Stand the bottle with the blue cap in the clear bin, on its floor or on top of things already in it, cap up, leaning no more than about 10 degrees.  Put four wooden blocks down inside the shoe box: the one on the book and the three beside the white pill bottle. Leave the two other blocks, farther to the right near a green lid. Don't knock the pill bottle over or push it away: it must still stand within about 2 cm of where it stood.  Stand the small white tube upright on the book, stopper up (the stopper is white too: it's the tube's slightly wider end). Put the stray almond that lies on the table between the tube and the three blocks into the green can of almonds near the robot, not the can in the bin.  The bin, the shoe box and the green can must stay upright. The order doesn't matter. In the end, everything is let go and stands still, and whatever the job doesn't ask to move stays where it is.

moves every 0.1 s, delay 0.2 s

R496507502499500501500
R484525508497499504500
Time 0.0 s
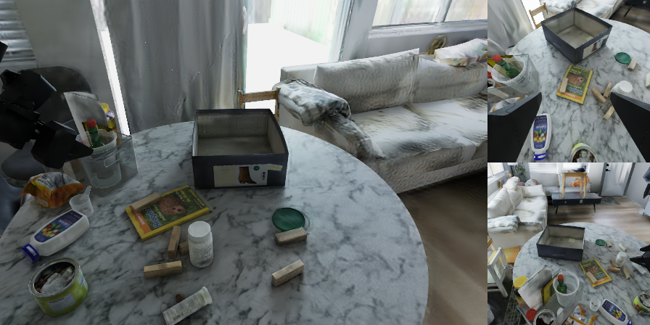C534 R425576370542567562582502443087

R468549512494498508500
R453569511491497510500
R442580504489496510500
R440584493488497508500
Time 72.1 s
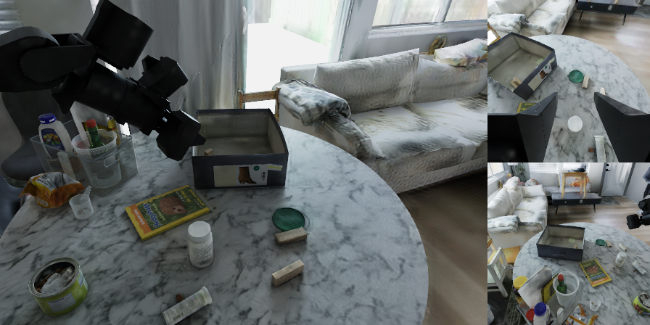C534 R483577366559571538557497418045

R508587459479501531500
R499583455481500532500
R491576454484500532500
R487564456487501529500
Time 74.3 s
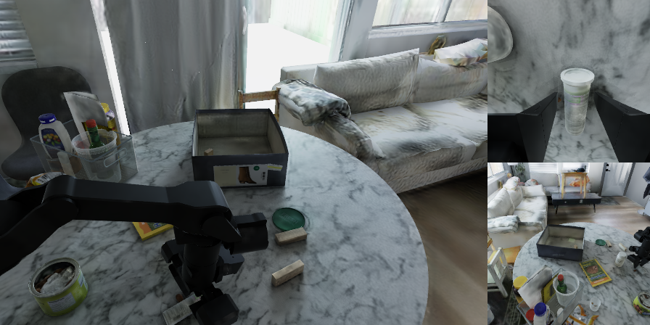C534 R478643333485599497556506418045

R500500500500499500480
R500500499500500500489
R500500500500500500490
R500500500500500500490
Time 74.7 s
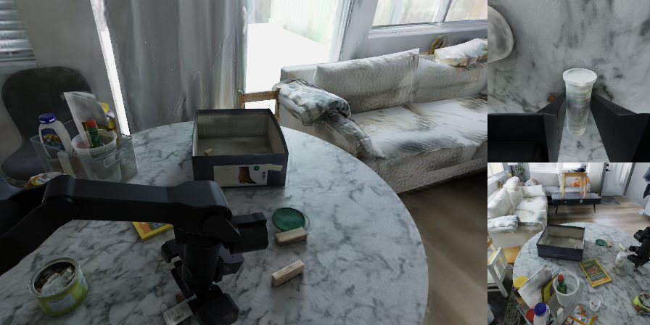C534 R478643333485599497557506418024

R499486504500499499490
R497473507500498498490
R495464517501497491490
R493462523501496484490
R492465529503495480490
R491468531504495480490
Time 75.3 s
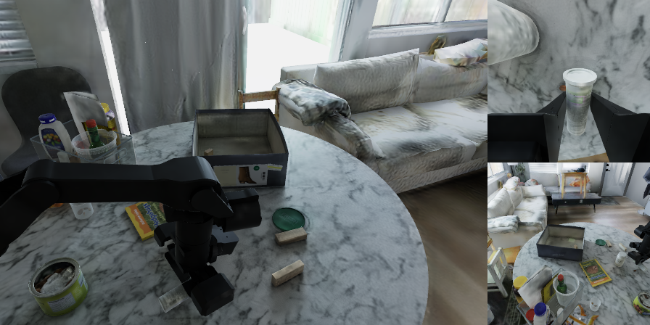C534 R476631339495600498561501420024

R490471532505496481490
R490471532506496481490
R489472534507496481490
R489473534508496481490
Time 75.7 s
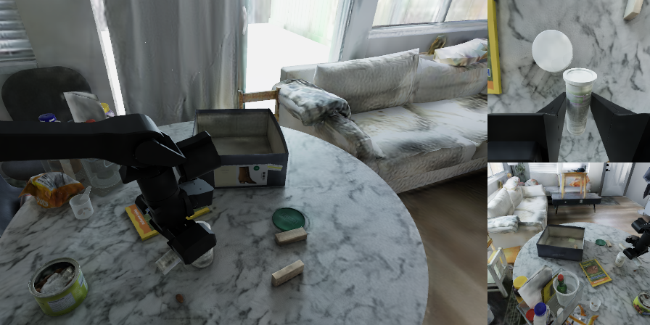C534 R473620350519598504564490424024

R490472535509497482490
R489473535510497483490
R488473536512497483490
R488473536513497483490
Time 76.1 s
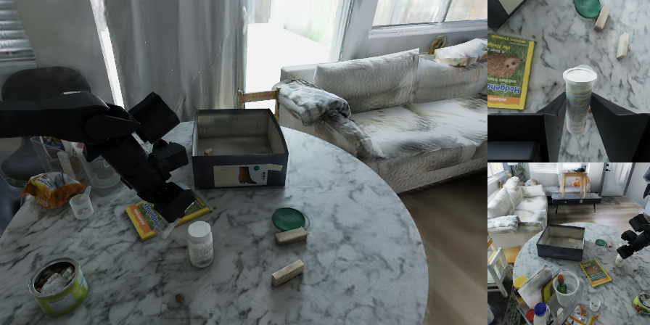C534 R468608366545587518565482426024

R489473535514497485490
R488473535514497486490
R488473534515498486490
R488473534516498487490
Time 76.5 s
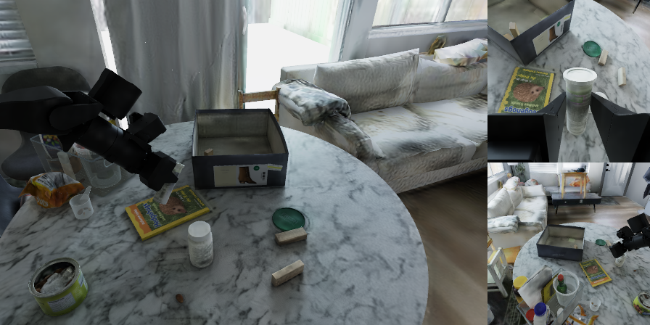C534 R464599379560573533564481426024

R490475528514499490490
R492478523512499492490
R496488512506499496490
R499496504
